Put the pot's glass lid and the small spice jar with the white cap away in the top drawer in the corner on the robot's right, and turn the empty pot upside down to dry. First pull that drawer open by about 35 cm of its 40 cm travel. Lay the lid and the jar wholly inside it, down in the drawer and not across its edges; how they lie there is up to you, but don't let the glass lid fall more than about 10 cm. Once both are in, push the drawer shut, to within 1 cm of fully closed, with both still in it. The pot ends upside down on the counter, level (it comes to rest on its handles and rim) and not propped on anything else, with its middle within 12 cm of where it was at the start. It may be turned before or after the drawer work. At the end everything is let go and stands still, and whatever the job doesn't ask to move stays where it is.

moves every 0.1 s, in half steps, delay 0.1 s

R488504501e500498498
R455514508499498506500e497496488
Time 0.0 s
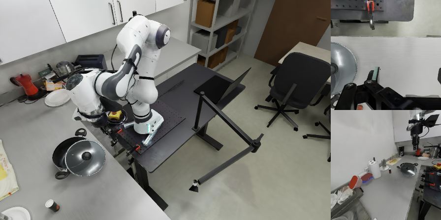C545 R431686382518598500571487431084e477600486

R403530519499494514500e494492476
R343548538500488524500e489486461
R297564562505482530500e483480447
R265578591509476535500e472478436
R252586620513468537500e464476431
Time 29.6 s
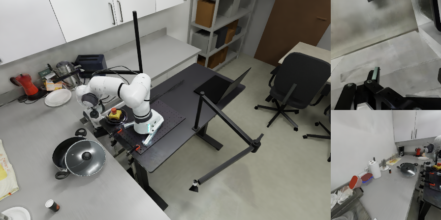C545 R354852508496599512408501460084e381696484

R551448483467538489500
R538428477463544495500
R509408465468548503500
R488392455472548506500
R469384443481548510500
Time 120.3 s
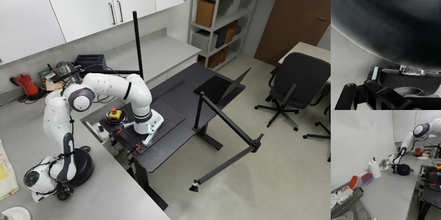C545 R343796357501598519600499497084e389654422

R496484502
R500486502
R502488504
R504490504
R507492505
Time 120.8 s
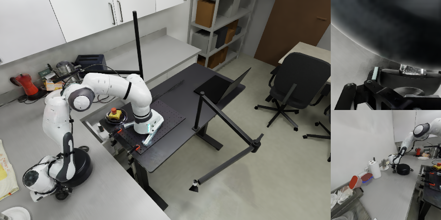C545 R341795357500598519600501497084e389653422

R507496505
R508496505
R507498505
R505500506
R502500504
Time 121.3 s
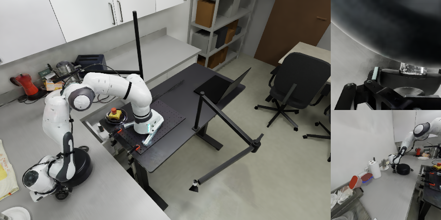C545 R342794357499598519600501498084e389653422

hold
hold
hold
R502502500498502498514
hold
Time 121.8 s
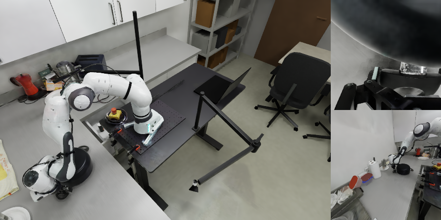C545 R342794358500598520600501498084e389652422

hold
hold
hold
hold
hold
R504500498
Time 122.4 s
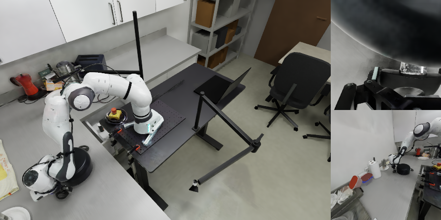C545 R342794358500598520600500498084e389652422

R504500496
R503488486496500500500
R502476474492500501500
R500450472488500501500
R500430474484500501500
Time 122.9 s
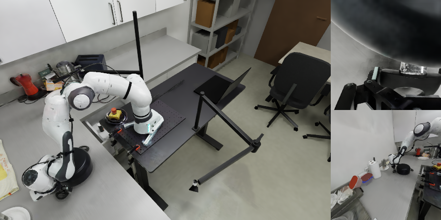C545 R342792357501598518600500498084e389651423

R498396482480500502500
R497370492478500502500
R498352504480498502500
R499344510484498503500
R503350534488498503500
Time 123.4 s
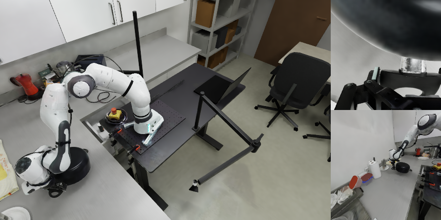C545 R342773354502600506600498497084e391638431

R505358554490498505500
R507372582494498505500
R505380600496498504500
R503418578
R503452552
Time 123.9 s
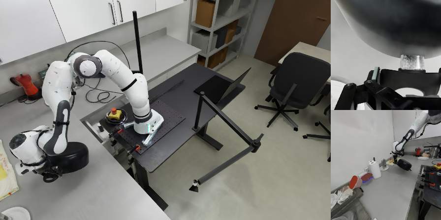C545 R342751362502600501600498497084e399621442

R502478522
R498492500
R493494491
R489494489
R489494489
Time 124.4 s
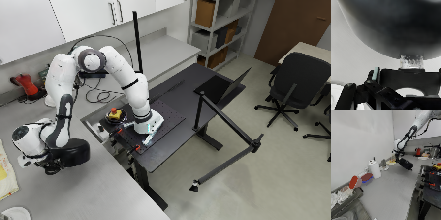C545 R344746370501600502600499497084e405615446

R489494489
R489494491
R491496493
R492496495
R494498497
R494498499
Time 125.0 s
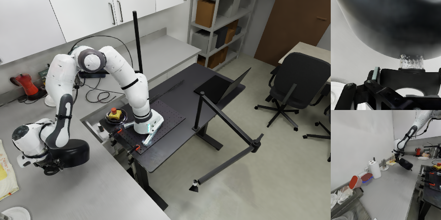C545 R343745369500600500600500497084e405615446

R496498498
hold
hold
hold
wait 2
R499530492504500500460
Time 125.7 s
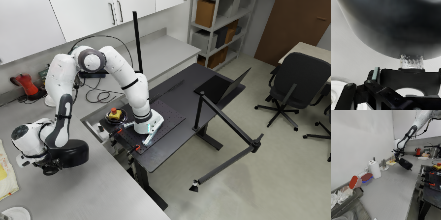C545 R342745369500600500600500497084e405615446

R500558482508500499460
R498562482508500499460
R498582480512500499490
R496596480514504499490
R495582488512506501490
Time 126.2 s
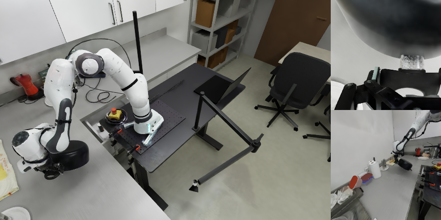C545 R343751365500600502600500500084e402619442

R495590488512506501490
R495596490512506501490
R495576494510506501490
R497586492510506501490
R497594490512508501490
